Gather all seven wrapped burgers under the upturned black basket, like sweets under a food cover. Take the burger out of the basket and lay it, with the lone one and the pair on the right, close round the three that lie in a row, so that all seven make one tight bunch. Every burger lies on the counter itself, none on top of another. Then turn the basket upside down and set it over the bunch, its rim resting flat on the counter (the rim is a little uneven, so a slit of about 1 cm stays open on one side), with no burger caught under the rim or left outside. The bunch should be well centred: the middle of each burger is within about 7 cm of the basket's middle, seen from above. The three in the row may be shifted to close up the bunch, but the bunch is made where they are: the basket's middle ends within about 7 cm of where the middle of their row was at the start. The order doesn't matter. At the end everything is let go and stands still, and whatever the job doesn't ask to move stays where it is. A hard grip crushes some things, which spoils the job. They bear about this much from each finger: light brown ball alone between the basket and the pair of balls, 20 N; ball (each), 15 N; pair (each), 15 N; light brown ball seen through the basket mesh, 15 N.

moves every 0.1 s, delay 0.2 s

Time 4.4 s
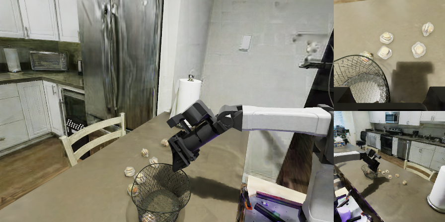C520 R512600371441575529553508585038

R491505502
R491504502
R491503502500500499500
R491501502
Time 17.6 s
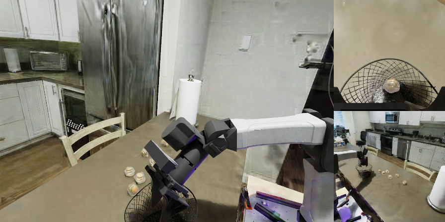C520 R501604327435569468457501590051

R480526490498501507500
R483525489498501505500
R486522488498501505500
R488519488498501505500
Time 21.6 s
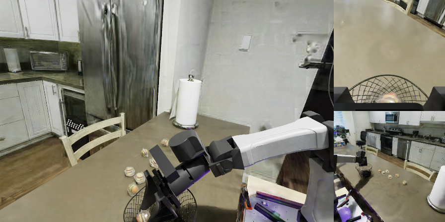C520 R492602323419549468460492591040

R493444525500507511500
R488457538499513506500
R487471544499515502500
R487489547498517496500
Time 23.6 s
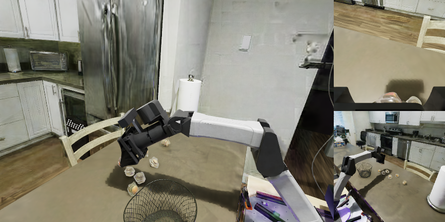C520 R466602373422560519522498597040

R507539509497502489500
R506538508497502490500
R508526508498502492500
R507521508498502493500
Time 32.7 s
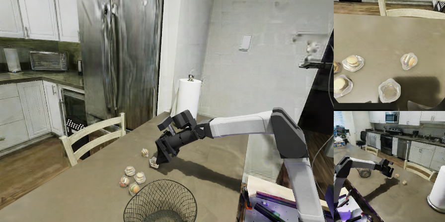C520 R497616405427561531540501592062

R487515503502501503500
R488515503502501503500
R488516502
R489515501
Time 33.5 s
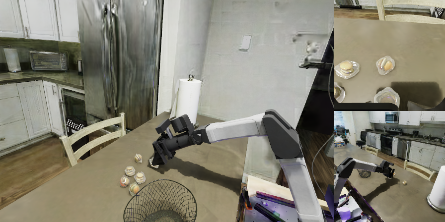C520 R493620407424556533540500592062

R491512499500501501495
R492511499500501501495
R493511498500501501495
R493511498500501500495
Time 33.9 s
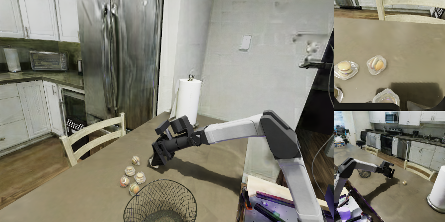C520 R492621408424555534540500592054

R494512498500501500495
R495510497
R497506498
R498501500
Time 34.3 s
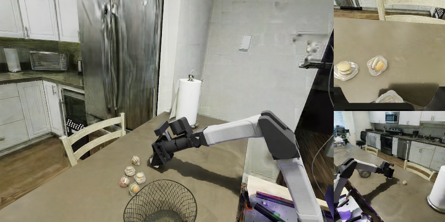C520 R490623407423555533540500592053

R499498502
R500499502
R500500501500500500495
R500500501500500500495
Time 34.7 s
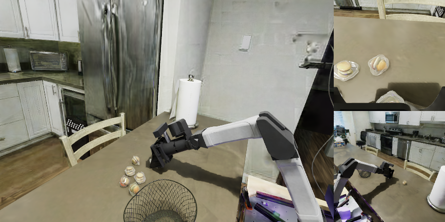C520 R490624407423555534540500591052

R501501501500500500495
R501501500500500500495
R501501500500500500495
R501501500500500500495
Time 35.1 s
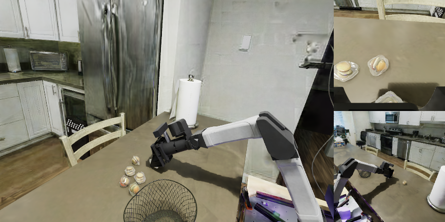C520 R490623407423554534541500591043

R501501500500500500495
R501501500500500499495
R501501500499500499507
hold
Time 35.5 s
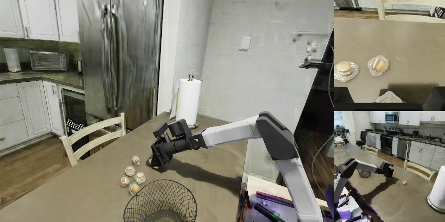C520 R490624407423554534541500591040

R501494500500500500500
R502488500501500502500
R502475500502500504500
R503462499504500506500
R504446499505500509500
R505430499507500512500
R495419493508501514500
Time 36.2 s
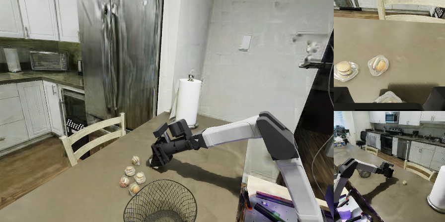C520 R490623407423554534541500591040

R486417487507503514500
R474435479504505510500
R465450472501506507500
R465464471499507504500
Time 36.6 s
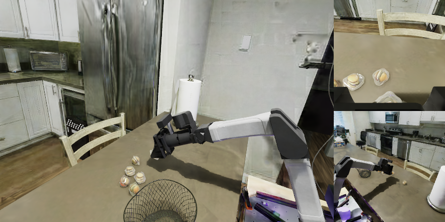C520 R488609406420546538542499591040

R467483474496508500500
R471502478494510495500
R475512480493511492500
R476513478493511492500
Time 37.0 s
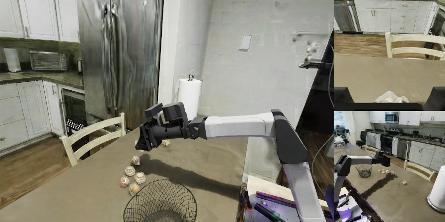C520 R473595396417537542545501589040

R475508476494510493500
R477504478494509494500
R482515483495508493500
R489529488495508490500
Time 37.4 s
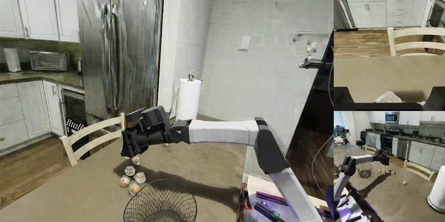C520 R461599389422542546552504585040

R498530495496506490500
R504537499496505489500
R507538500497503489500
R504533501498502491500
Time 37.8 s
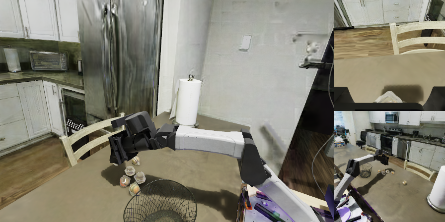C520 R454606385426547548557505582040

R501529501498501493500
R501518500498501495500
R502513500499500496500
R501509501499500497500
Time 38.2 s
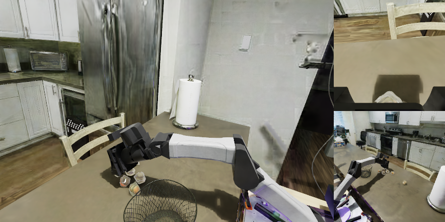C520 R455620385432556548559501581040

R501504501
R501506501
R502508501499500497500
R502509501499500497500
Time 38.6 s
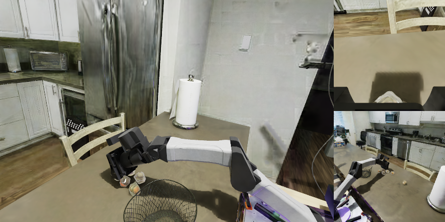C520 R455623386433557548559501581040

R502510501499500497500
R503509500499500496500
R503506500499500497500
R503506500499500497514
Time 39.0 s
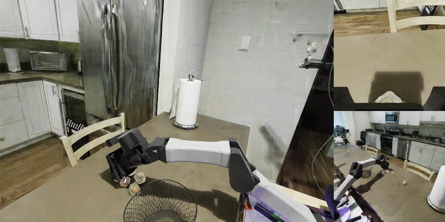C520 R454624386433557548559501581040

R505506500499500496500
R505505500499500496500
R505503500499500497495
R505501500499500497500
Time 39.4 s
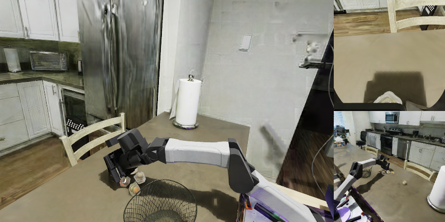C520 R454624386433557548559501581055

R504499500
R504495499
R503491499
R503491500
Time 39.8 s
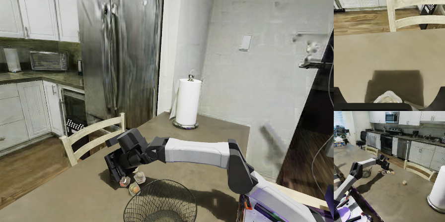C520 R454624386434558548559500581050

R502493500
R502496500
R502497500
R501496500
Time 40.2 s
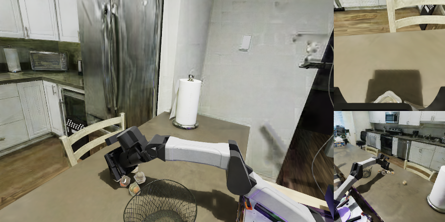C520 R455623386435559548559500581050

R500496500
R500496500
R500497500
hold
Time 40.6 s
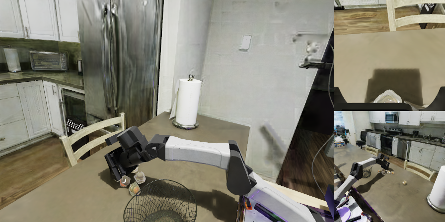C520 R455622386435559548559499581050

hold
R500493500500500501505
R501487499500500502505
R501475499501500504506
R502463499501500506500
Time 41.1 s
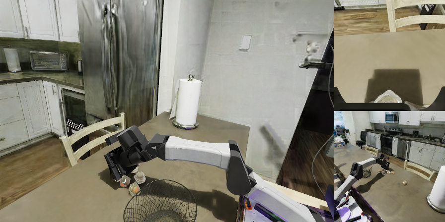C520 R455622386435559548559499581055

R504448499502500508506
R506433498502501511505
R518427501501507510505
R529426504500513508500
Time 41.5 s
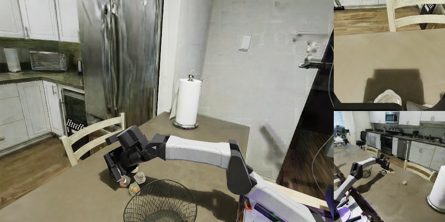C520 R456620385435559548559500581061

R537440508499519504500
R541459510498522500500
R535478509498518498500
R534494508497516494500
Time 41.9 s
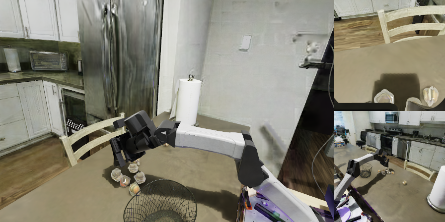C520 R461605386437556554567504574063

R531499507497514494500
R529496506498513495500
R524493505499511496500
R521490505500509497500
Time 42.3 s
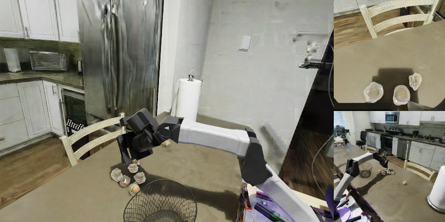C520 R468606388448561560577503564063

R516490505500507498500
R511490505501505499500
R508490505501504500500
R506493505502504500500
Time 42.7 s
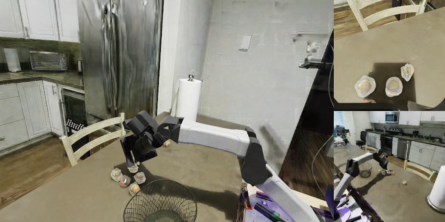C520 R473609388456566561581500559063

R505495505502503500500
R504494505502503500500
R504494505502502500500
R504494505
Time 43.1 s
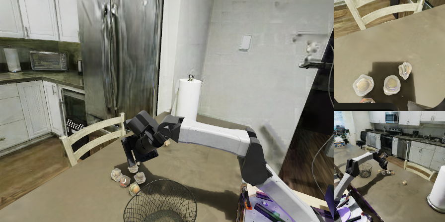C520 R474609388457566562582499557063

R503494505502502501500
R503493505502502501500
R503494505502502501500
R503494504
R502494504
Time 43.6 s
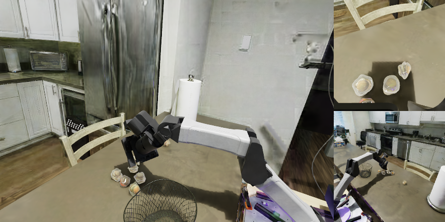C520 R474609388458566562582499557063

R501492503
R499489502501501503500
R499489502501501503500
R498489501501500503500
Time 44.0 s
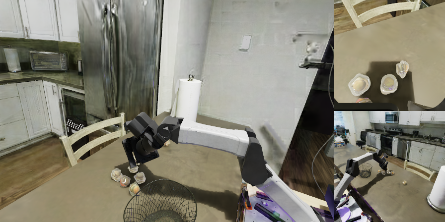C520 R475611389460567563583497556063

R498489501500500503500
R498490500
R498491500
R498493499
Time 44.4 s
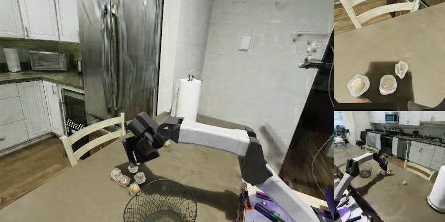C520 R475610389460566563583497556063

R497494499
R497495499
R498497499
hold
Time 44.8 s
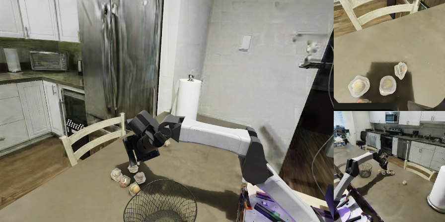C520 R475608390459565564583498555063

R500504499
R500504499
R500504498
R500504499
R500504499
R500504499
R500504499
R500504499
R497512503
R493520508
R489530513
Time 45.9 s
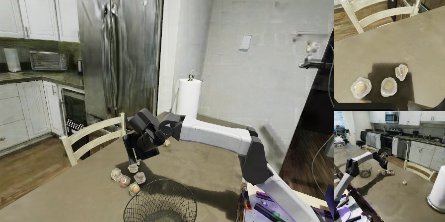C520 R475607390458565564583499556063

R486537517
R486539515501500499500
R486541513
R487539510501498498500
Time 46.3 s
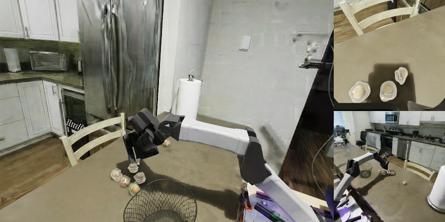C520 R473609393458564564584501555063

R487539508501498497500
R490536507501498496500
R492537507501498495500
R493533507501498496500
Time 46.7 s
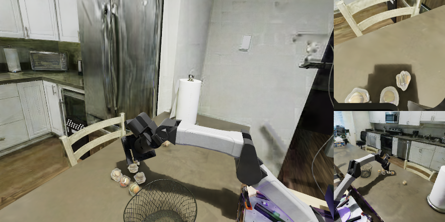C520 R470614395457563564584502554063

R493529508501498497500
R493525507501498498500
R493526507501498497500
R493528507502498497500
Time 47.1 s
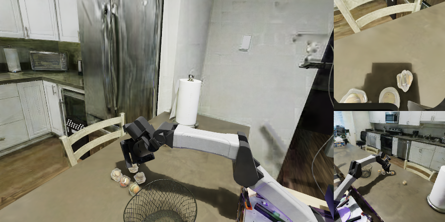C520 R470617396457564564584502554063

R494530506501498496500
R495531505501498495500
R496530504501498495495
R498529504501498495495
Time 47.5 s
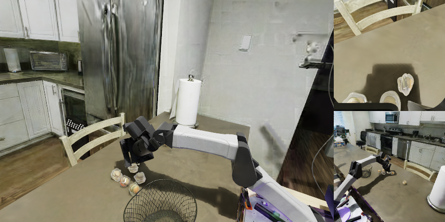C520 R468617397456563564584503554063

R499527503501498495495
R499526503501498495495
R500527503501498495495
R500527502500499495500
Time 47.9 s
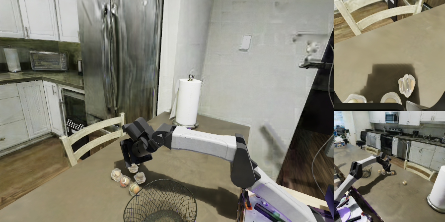C520 R468617398456563564584503555052

R501524501500499495500
R501516501500500497495
R501503500
hold
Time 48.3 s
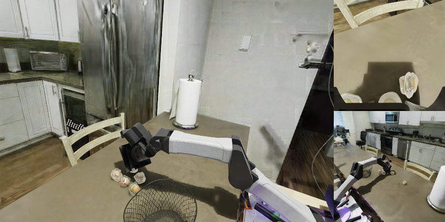C520 R468624398458564564583500556051

R502500499
R503500499
R503500499
R503500499499501499495
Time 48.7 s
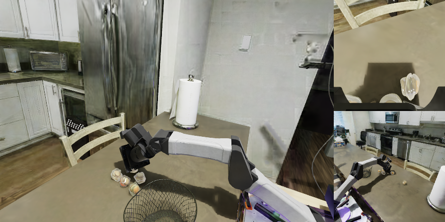C520 R467624398457563564583500556047

R503500499499501499495
R503500499499501499495
R503501499499500499495
R503501499499500499495
R503501499499500499495
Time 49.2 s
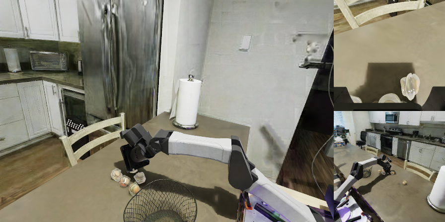C520 R467624399457563564583500556038

R503501499499500499495
R503501499499500499495
R503501499499500499495
R503501499499500499495
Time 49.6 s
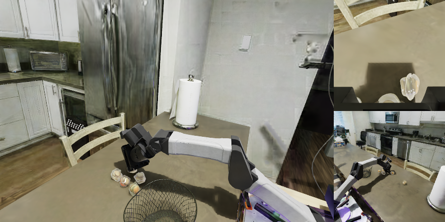C520 R467624399457563564583500556034

R503501499499500499495
R503501499499500498507
R503501499
R503501499
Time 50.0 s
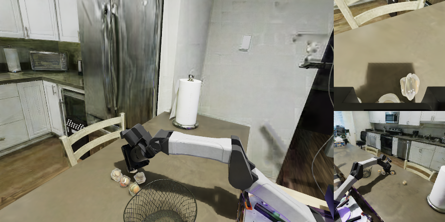C520 R467624399457563564583500556033

R502501499
hold
hold
R496501501
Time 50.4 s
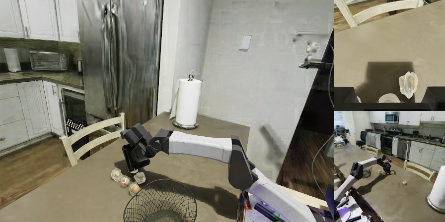C520 R468624398458565564583499555033

R494501501
R494500502501500503500
R494500502501500503500
R494494501502500504500
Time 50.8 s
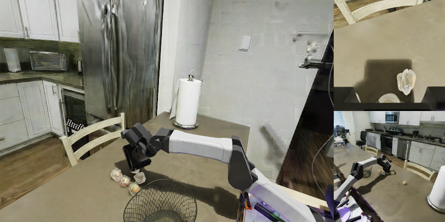C520 R469624398460566563583498555033

R494487501502500505500
R495474500503500508500
R496461499503500510500
R497445499504500512500
R497429498505500514500
